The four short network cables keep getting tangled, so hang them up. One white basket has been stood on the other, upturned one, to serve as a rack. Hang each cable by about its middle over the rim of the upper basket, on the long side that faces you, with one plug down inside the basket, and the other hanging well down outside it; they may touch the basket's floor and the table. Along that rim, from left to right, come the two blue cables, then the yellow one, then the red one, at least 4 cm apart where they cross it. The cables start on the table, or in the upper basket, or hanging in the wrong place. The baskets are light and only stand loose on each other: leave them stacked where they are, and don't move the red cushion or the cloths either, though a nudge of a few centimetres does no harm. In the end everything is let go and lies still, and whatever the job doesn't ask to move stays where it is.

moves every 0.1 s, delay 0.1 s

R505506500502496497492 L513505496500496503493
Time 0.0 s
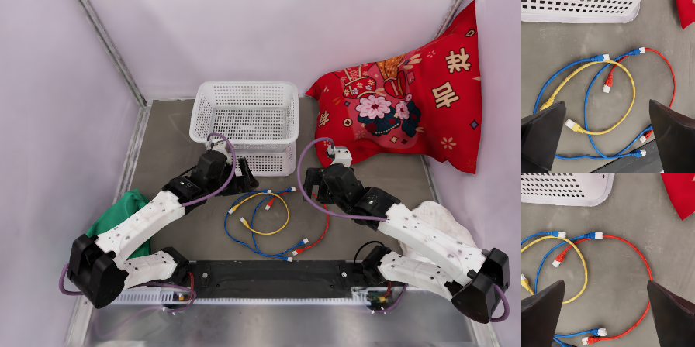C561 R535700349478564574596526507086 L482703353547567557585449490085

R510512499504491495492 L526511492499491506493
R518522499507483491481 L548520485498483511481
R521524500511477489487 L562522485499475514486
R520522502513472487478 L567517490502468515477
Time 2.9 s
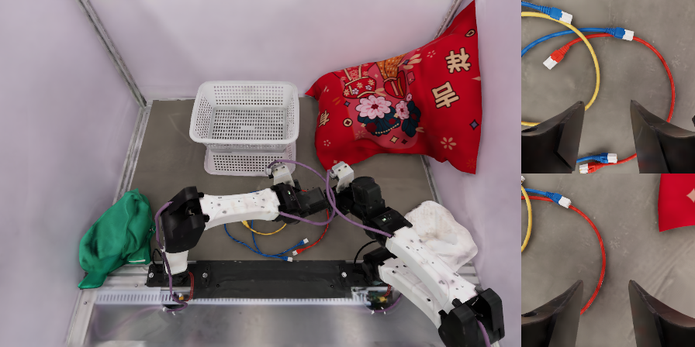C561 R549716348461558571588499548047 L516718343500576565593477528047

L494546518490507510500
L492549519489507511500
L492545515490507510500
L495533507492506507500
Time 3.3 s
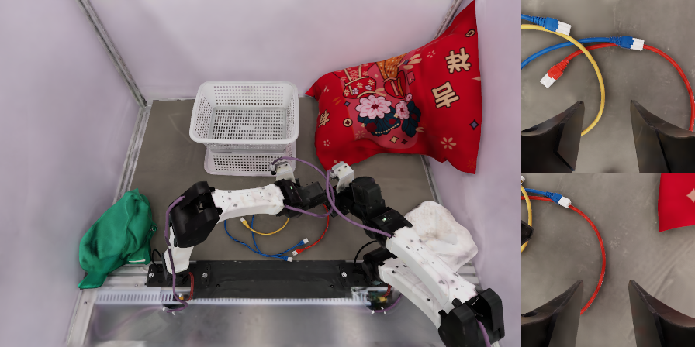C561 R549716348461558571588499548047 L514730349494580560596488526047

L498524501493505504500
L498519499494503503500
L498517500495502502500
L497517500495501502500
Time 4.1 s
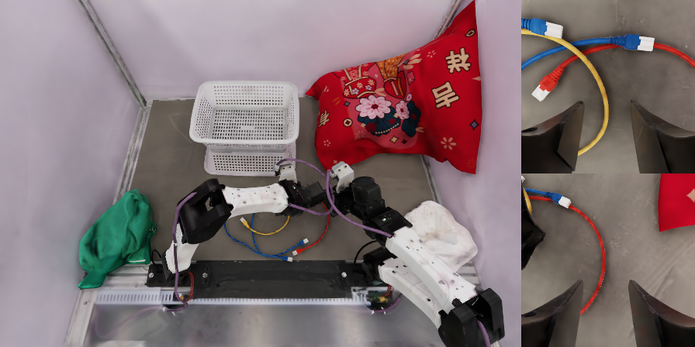C561 R549716348461559571588499548047 L514735349494582557597492521047

L495516501496500501491
L496514501496500501460
L496512501497500500462
L495512501496499501474
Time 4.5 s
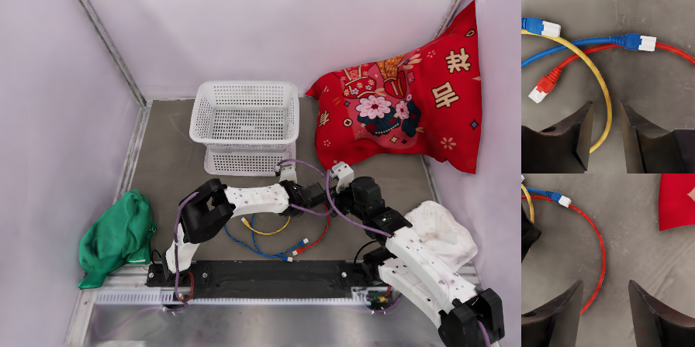C561 R549716348461559571588499548047 L515736349494582557597493521005

L495512500496499501500
L494512500496499501500
L494511500496499501500
L494497498497500501496
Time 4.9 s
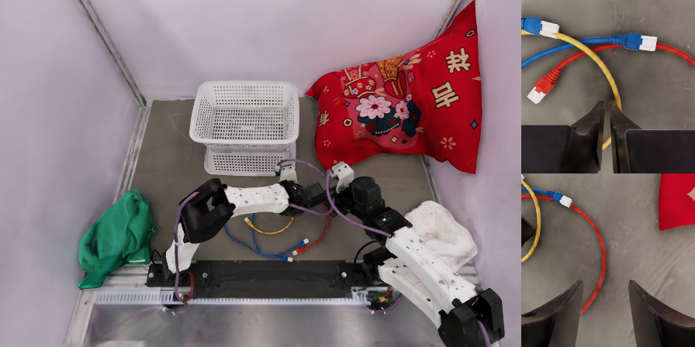C561 R549716348461559571588499548047 L515736349494583556597492522005

L495482497497500502496
L489463494499502503496
L484445492501503504496
R496510505495500497500 L469430489504507506496
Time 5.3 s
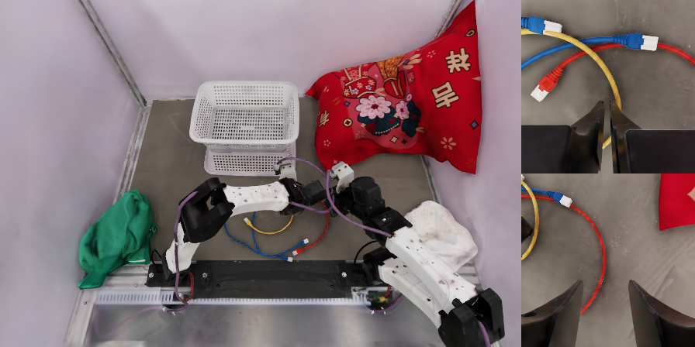C561 R549716348461559571588499548047 L513734348492584554598495522005

R493521509490499495500 L458418486507510506496
R487532515484499492500 L447412486510514508496
R484536523482500490500 L437416486512515512496
R481521530488500492500 L430424489513517517496
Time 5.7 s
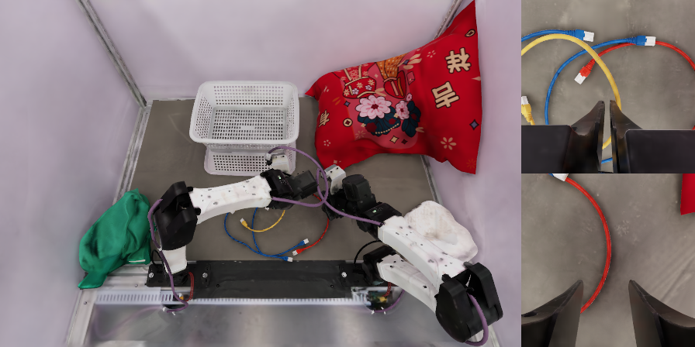C561 R547732346468580551586502551047 L501706345498580560599494511005

R481511534494500495500 L429429493513517520496
R487500530500501498500 L428431502513518520496
R491497524502501499500 L428431509513517520496
R496498515502502499500 L430429519513517519496
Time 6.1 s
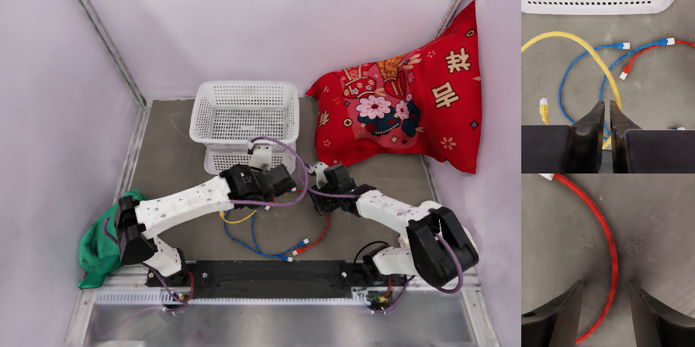C561 R544735351471584546586502551047 L486689344500574567600504495005

R498500511501501498500 L431427527513516519496
R499502509500501498500 L438426531513516517496
R499503507 L442427530513517516496
R500505505498501498500 L453440523510516514496
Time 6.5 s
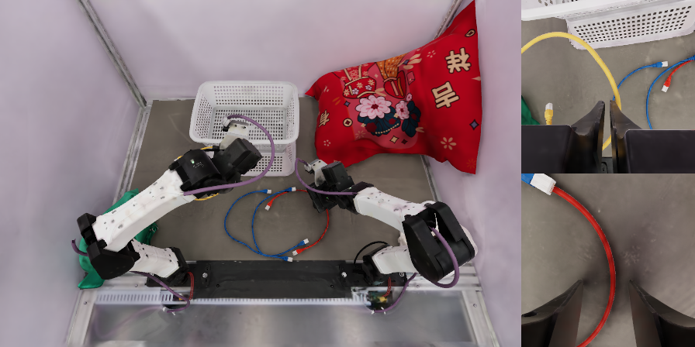C561 R543735353471583547586501551047 L464667356498565576597520486005

R501507503498501498500 L466451516508516512496
R501508502498501498491 L484468508505513507496
R502509501497501498491 L495480503504510504496
R503509499497501498460 L501486500503507500496
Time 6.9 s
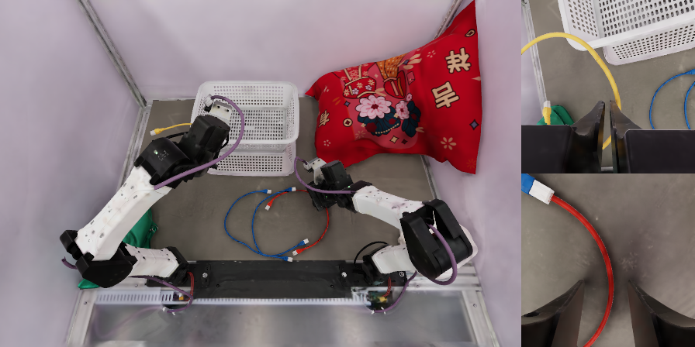C561 R543735355472583549587500550038 L457660359499563577593529477005

R502509497496500498462 L502487499504505498496
R503509495496500498473 L501487500504503497496
R503509493495500498500 L501487500504502496496
R503508494495500498500 L501487500504501496496
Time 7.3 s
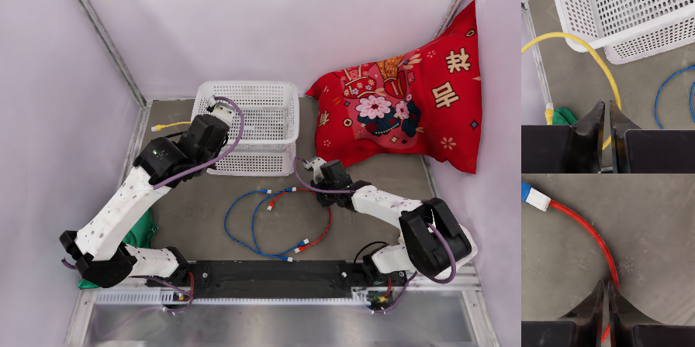C561 R543735356472582550587499550004 L457660359501564577591531474005

R503508494495500498500 L501489501504500496496
R504495492495500498497 L501492501503500497496
R504482491495500498497 L501498501
R504464491496501498497
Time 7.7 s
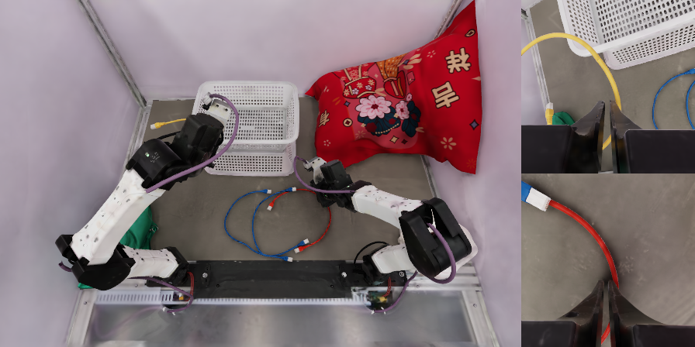C561 R543735355473583548587499550004 L458656359503561579592528474005

R502447493 L501502501
R497431499504503501497 L500502500
R494424501507505501497 L500503500
R494421499509508500497 L500503500
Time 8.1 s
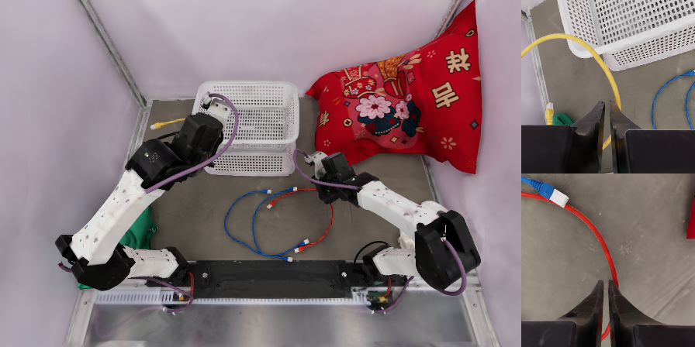C561 R542719353472583548587500549004 L458656359504560580592528474005

R495417499510510499497 L500502500
R497414501511513498497 L500502500
R499411501511514498497 L500502500
R501411501512515498497 L500503500
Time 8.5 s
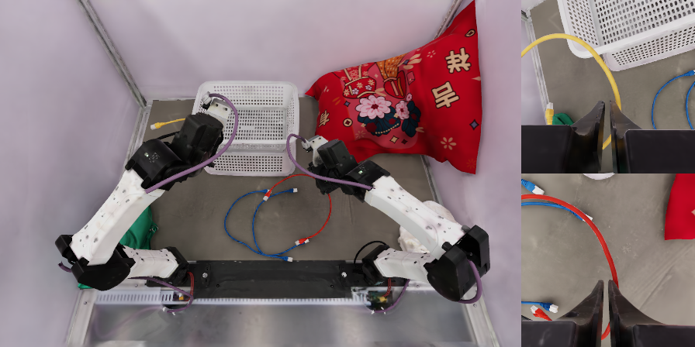C561 R536691353475576559590496543004 L458656359504560580592528474005

R502414501512516498497 L500502500
R500418501514519497497 L500502500
R498420502516521496497 L500502500
R495426503521525496497 L500502500
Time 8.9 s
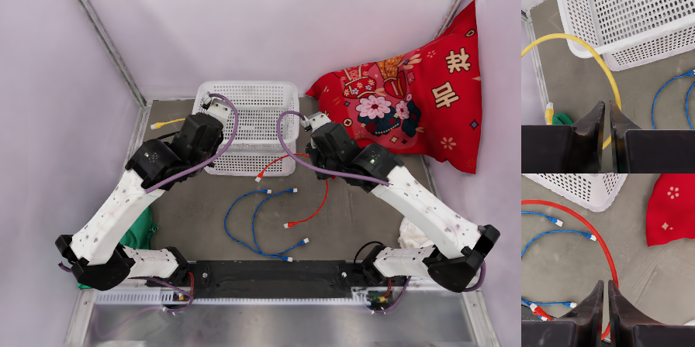C561 R530669353480569569593492535004 L458656359504560580592528474005

R495431505526529497497 L500502500
R500445506525530497497 L500502500
R505454508524528498497 L500502500
R514467509518523499497 L500502500
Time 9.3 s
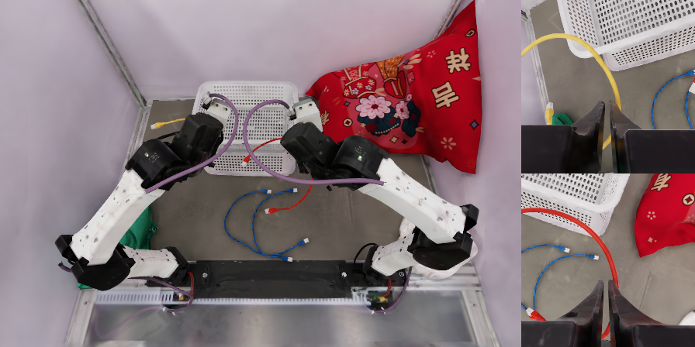C561 R521653353496554584598485514004 L458656359504561580592528474005

R519475508514517500497
R520480507510512500497
R516481505508508501497
R513482505507506501497
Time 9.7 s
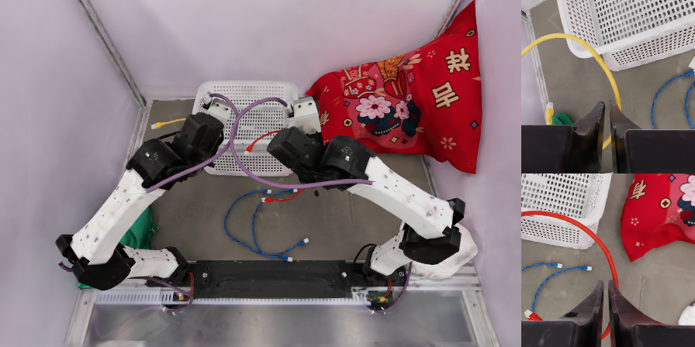C561 R524652354504550587598483506004 L458656359503561579592528474005

R511483504506505501497
R509485504506504501497
R507490503504503501497
R505496502
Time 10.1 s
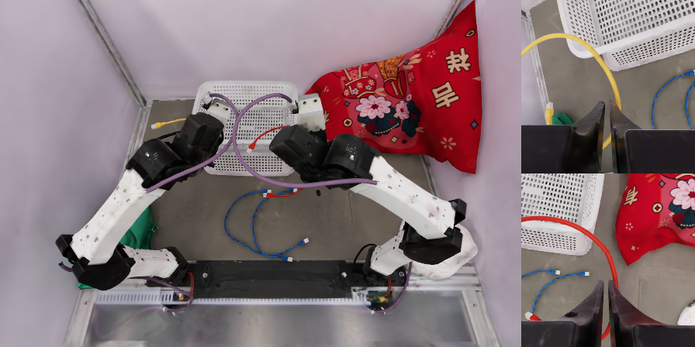C561 R525648355506546589599484501004 L458656359503561579592528474005

R503498500
R502498500
hold
hold
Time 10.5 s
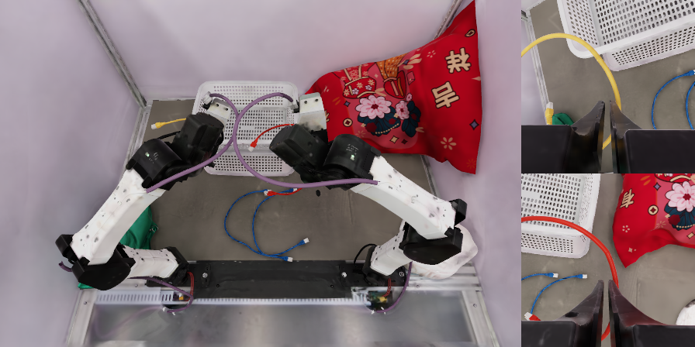C561 R526647355507545589599484500004 L458656359503561579592528474005

hold
hold
hold
R498502500
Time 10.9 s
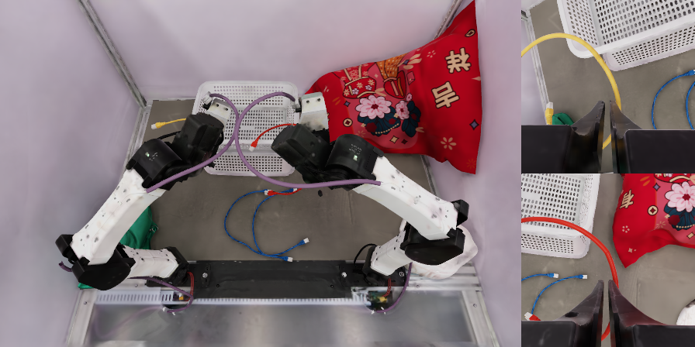C561 R526647355507544589599484500004 L458656359503561579592528474005

R498502500
R498502500
R499502500
R494505515
R489508529
R481514551499500500497
R472522565497498499497
R464528568495496497497
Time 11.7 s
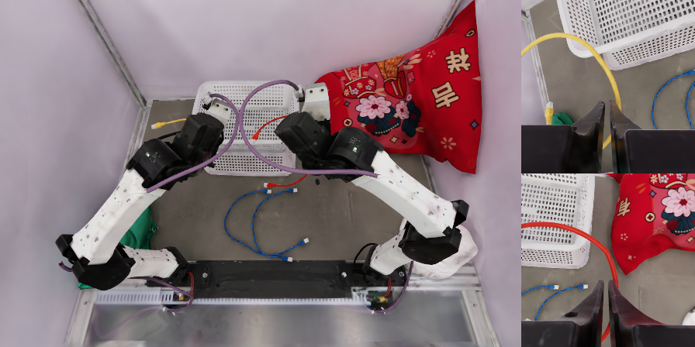C561 R527648366512543589599486494004 L458657359503561579592529474005

R463527564495494498497
R464525553495494497497
R467525544495496496497
R465535526492498493497
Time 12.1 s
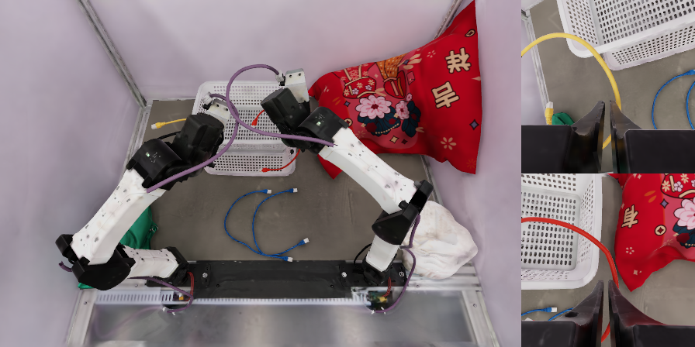C561 R520658384515548586598480494004 L458657359503561579592529474005

R463548511489500489497
R469550498488501488497
R475546490490501488497
R484536490494502492497
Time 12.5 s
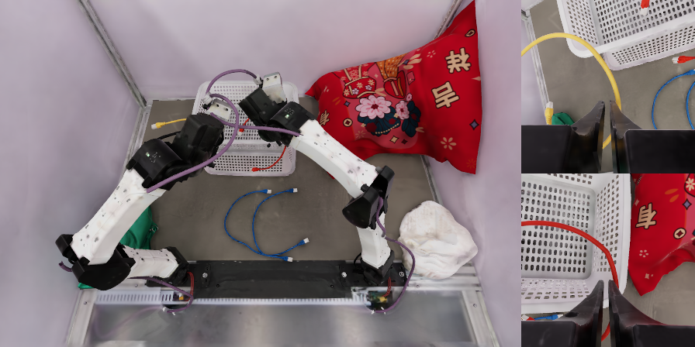C561 R508673388520555581595469497004 L458657359503561579592529474005

R490527495497502495497
R495516499499502497497
R497514499499502497497
R497513499499501496514
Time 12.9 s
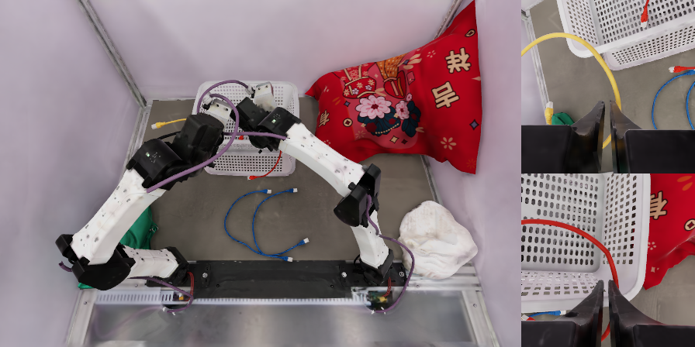C561 R507676387522556580595469496004 L458657359503561579592529474005

R497512499499501496513
R497511499499500496511
R497511498499500496500
R497510498499500497500
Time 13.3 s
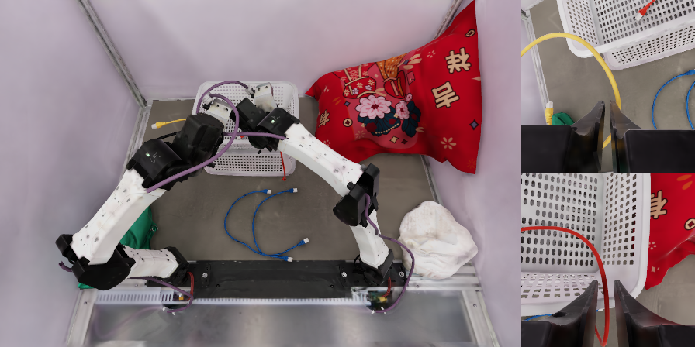C561 R507677388523555580595468495016 L458657359503561579592529474005

R498507498
R497494490501500500507
R496480484504500502507
R503470471504496506513
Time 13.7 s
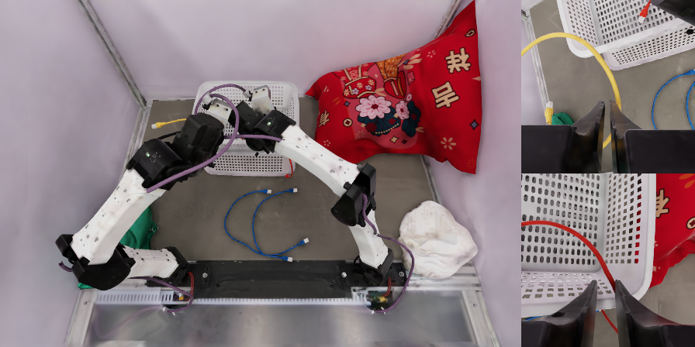C561 R506678386524555580594467495023 L458657359503561579592529474005

R511461462505493510508
R534464453502486514511 L512504505499499500496
R549467449499480519506 L524507510497499500496
R557476448496473522509 L544512518495498499496
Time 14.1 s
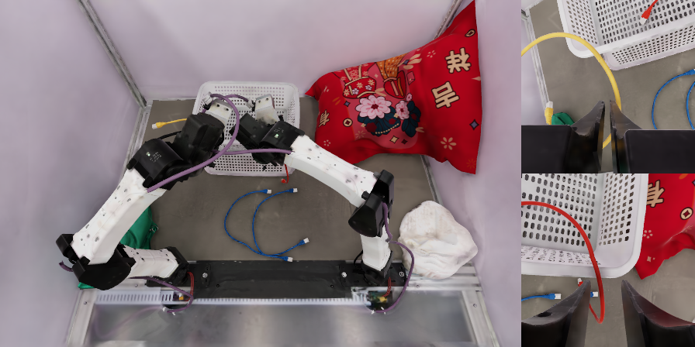C561 R515674372515556581595469503035 L459659360502563578592529474005

R554481450494469524505 L558511523495497497496
R548490454494467522507 L566508525496496494497
R540496453493464519500 L566507525496495493497
R525499460494466515505 L554507526496492489497
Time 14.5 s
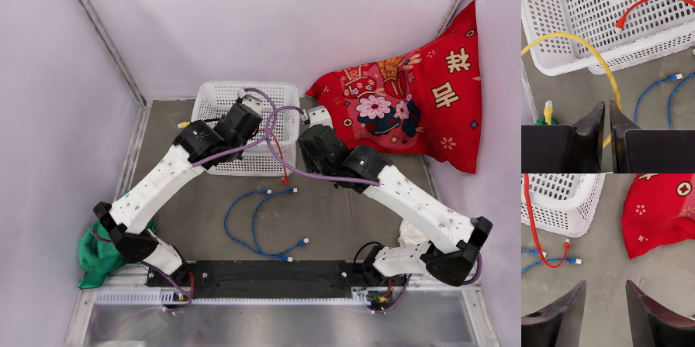C561 R538670356487561578597490524043 L478666369501570572592528472004

R515499466495468512500 L544508527496490485497
R498499477496474508500 L524511527495485476497
R489502483496479505500 L510511529494481469497
R485502488497484503500 L500510528494478463497
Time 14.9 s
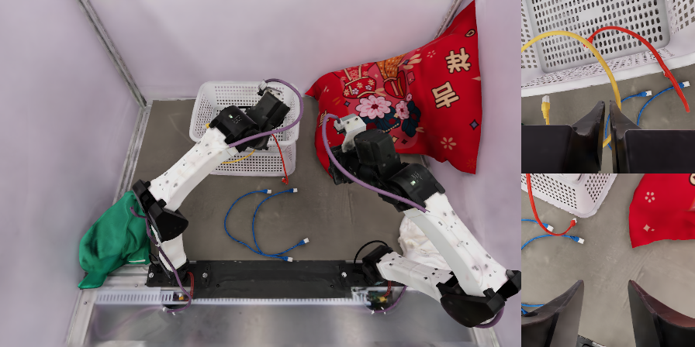C561 R545670350469561573592499540046 L488672377502574567597513482004

R488501492499489502500 L501512526495477459497
R491499495500492502500 L506512517496481462497
R492499496500493502500 L510502513500484463497
R493497496500494503500 L511495514504489471497
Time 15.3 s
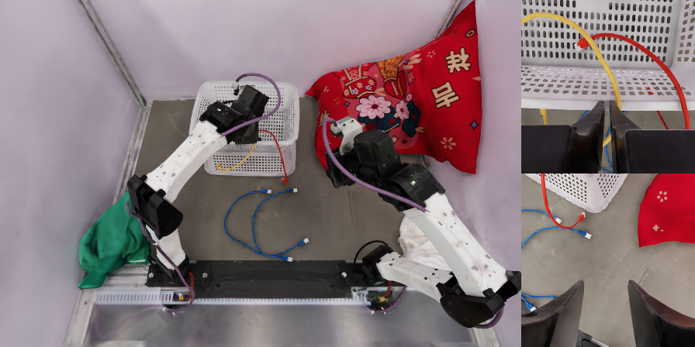C561 R544671349465563570589500545046 L485681383510578562599484504004

R495497497500495502500 L509503516503493480497
R497497499501497502500 L509502514503496487497
R499497500 L508502511502497492497
R500497500 L506502506501498495514
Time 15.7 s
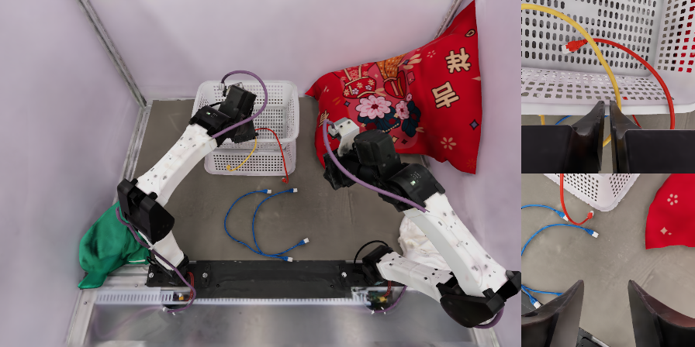C561 R542671348461563567587501550046 L487681387518574565595469509004

R501497501 L504502503500499497513
R501498502 L504502502500499498511
R500499503 L502503501
R500499503 L502503501
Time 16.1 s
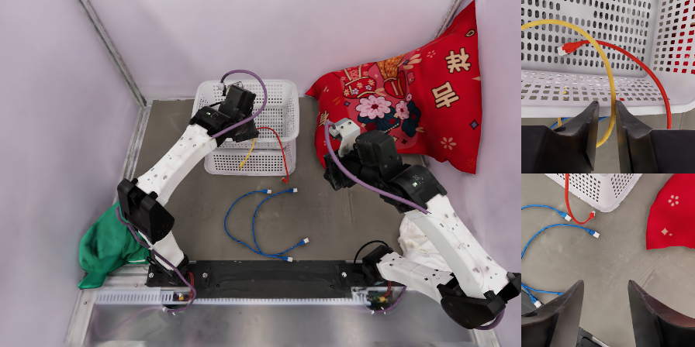C561 R542670347460562568587501550046 L487681387519574565594467510016

R500499502 L502503501
L500491494499500500507
L498480488499500500507
L492475474498500500512
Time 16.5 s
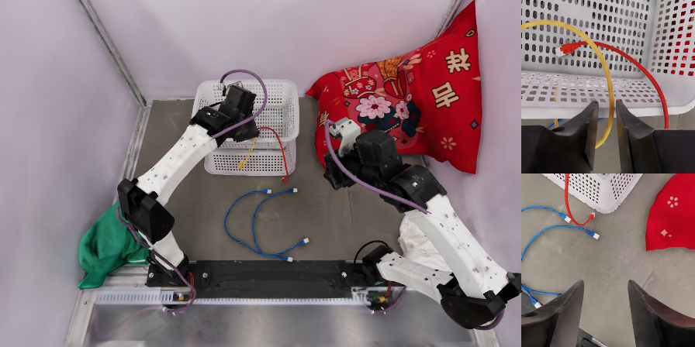C561 R542670348460561568587502550046 L488681387519574565593466511022

L488471462498499501508
L483487450498498499509
L479501440498497499505
L474522433497496499506
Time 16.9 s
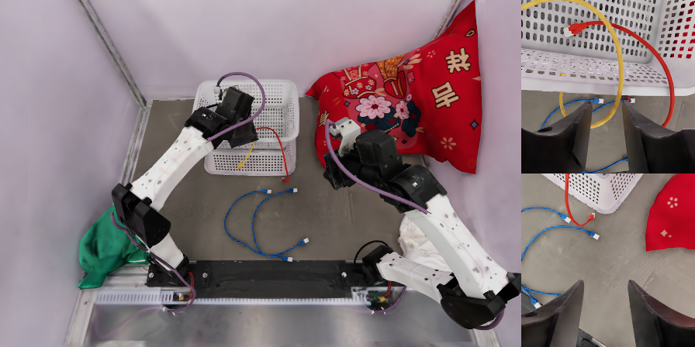C561 R542670348460561568587502550046 L484681375518578560594468514033

L474531437498494499500
L477536442499493498506
L480536446500493497500
L481535448501492496506
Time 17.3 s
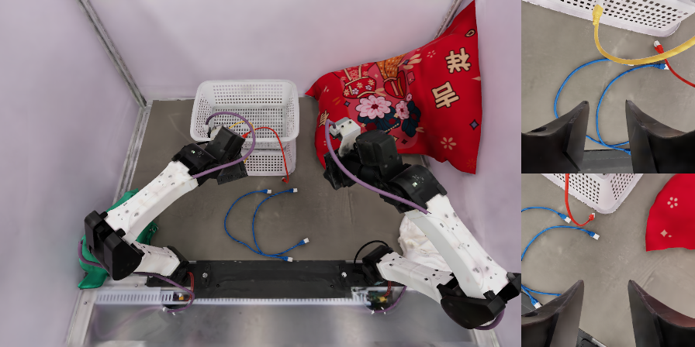C561 R542670348460561568587502550046 L474698352513584552594472521039

L481535449501492496500
L482534453501492496505
L483533456501492496500
L487525467502492496500
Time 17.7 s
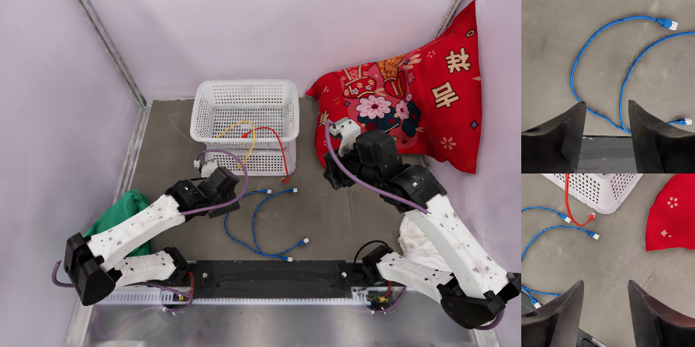C561 R542670348460561568587502550046 L467714331512587548592472527045

L490518475502493497500
L495506490503494498500
L497499498504495499500
L498494503504497500500
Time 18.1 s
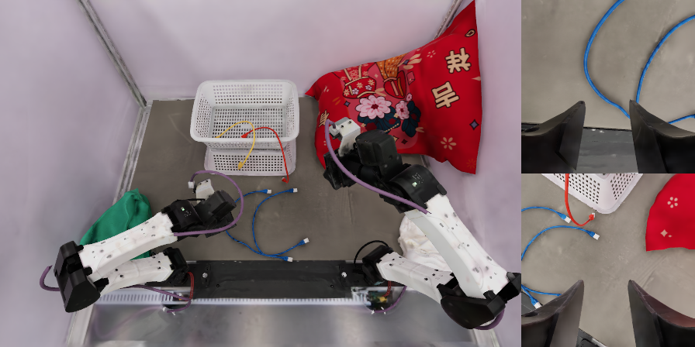C561 R542670348460561568587502550046 L466719326512587547590470531045

L498494504504498500500
L498494503504499501500
L498494503504500501500
L498495503503500501500
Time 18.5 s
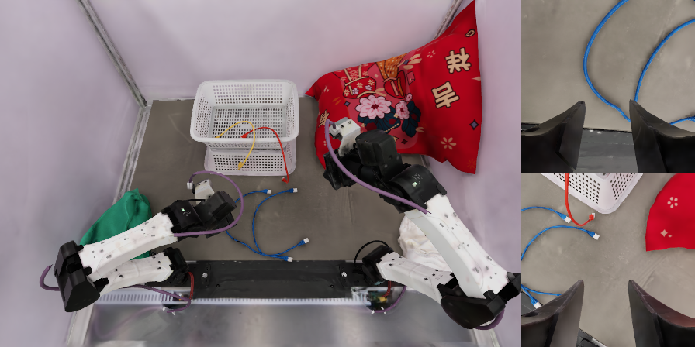C561 R542670348460561568587502550046 L466718327512586549590470532045

L498495502
L498497501
L499497500
L500498500
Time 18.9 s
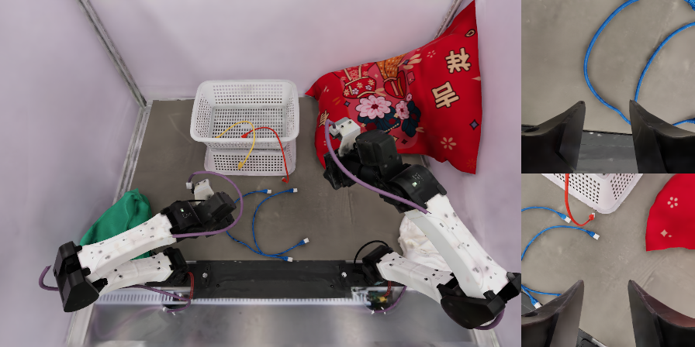C561 R542670348460561568587502550046 L465718327511586551590470532045

L500498500
L501497500
L501497500
L502497501
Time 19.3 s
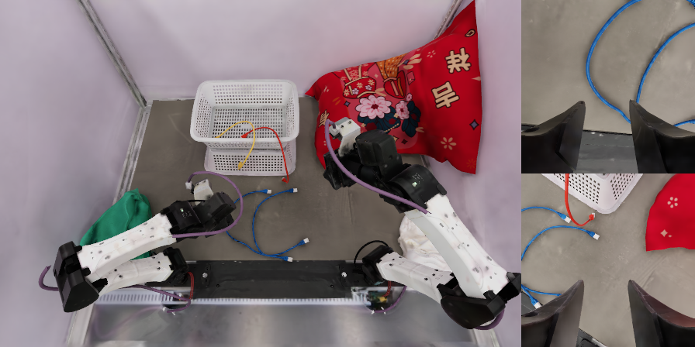C561 R542670348460561568587502550046 L464718327510586550590471532045

L502497501
L502498501
hold
hold
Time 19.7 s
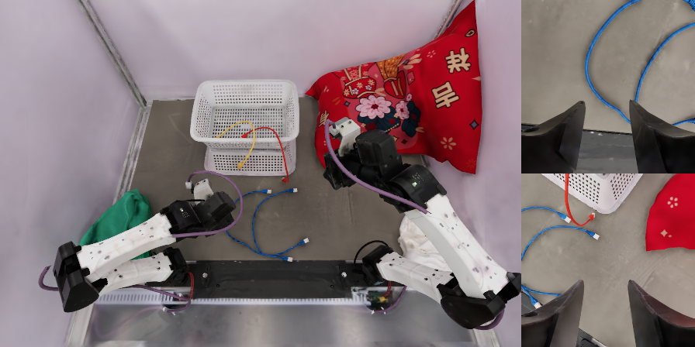C561 R542670348460561568587502550046 L465717327511586551590470532045

hold
L500511502496501502500
L499522504493501505500
L498537507487502508500
L498547508484502509500
L499548506484503508500
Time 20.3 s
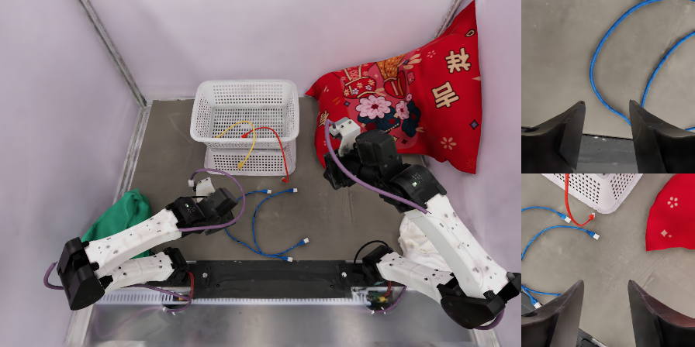C561 R542670348460561568587502550046 L463726330501591541592483535045

L500545503485504506500
L501532499489504503500
L501525497491502503500
L500519495493502502500
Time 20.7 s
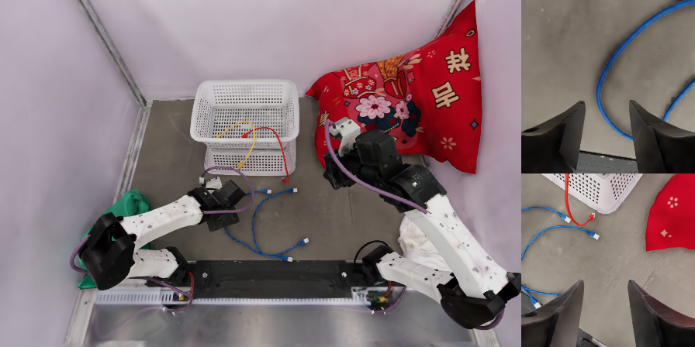C561 R542670348460561568587502550046 L463734331496595532594492534045

L500515495494501502500
L500513495495500501500
L500511496495500501500
L500510496495499501500
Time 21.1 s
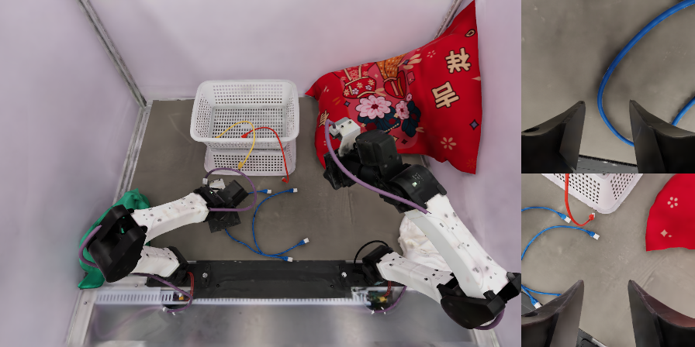C561 R542670348460561568587502550046 L462737330494596529594496533045

L500510497496499500500
L501509498497499499492
L502508499498499498492
L501507498498499499460
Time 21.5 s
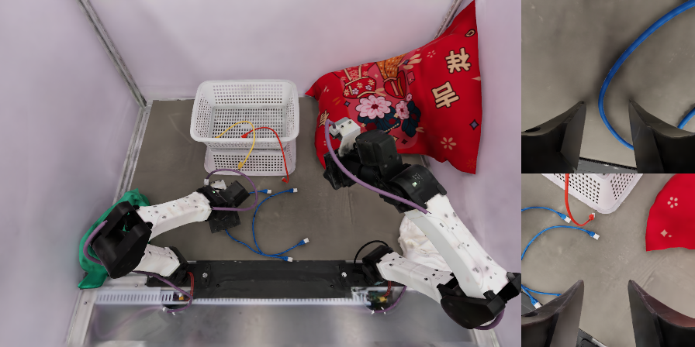C561 R542670348460561568587502550046 L462738330493596527594498533038

L500507497497499499462
L499507496497499500475
L497507495496499500500
L497507495496499500500
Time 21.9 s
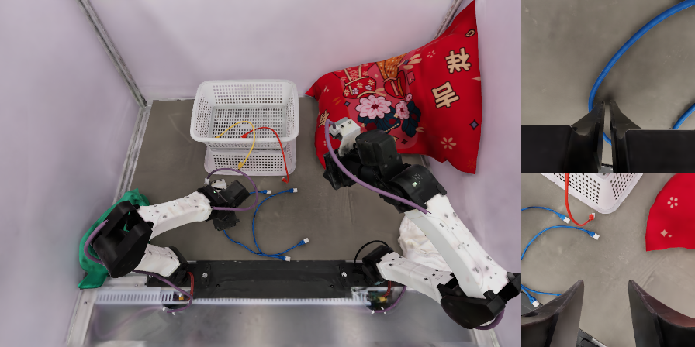C561 R542670348460561568587502550046 L463738331493596528594497533004

L498507495497499500500
L488498488
L479489482
L466476473
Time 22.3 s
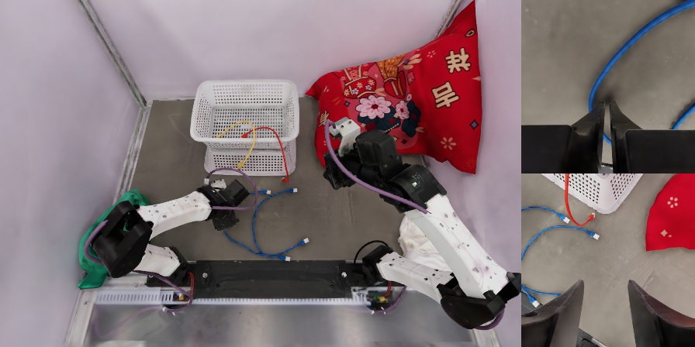C561 R542670348460561568587502550046 L463738331495596528594495534004

L456466467
L455459468500500503496
L457456471502501505496
L468445483509500507496
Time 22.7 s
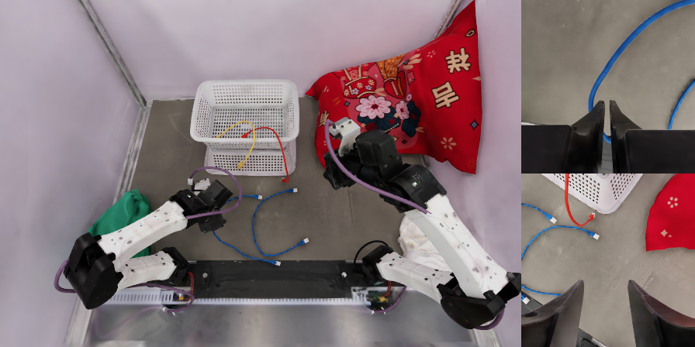C561 R542670348460561568587502550046 L453722324499594533593489534004

L477429499518499506496
L482418511525498506497
L483416516529496505496
L481416519530493506496
